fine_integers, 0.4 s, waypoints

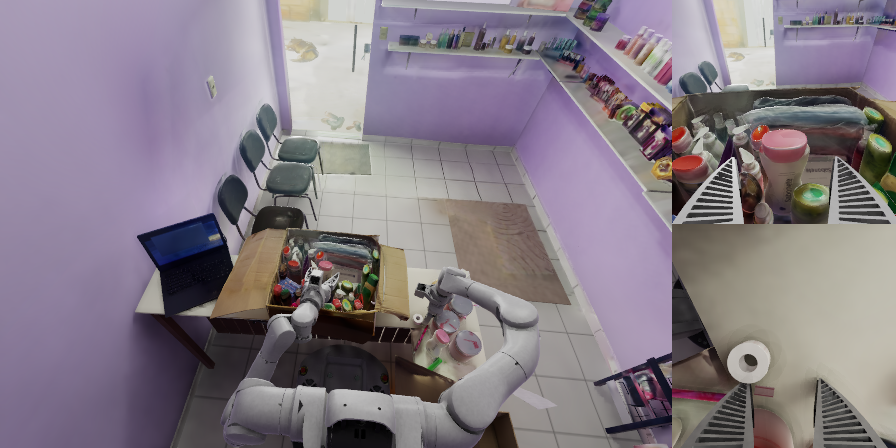R 501 -338 12, 2 0 -100, 93 -38 2, 71. L 538 130 238, 86 -10 -50, -12 -99 0, 103. Camera -105 50 1324, 64 4 -77, 9 -100 2
50095,-33786,1216,25957,17432,275,7109,53815,12996,23760,26678,-1584,15348,10320

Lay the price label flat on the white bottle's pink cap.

50382,-33981,1152,25789,17553,180,7205,53816,12967,23772,26684,-1577,15349,10269
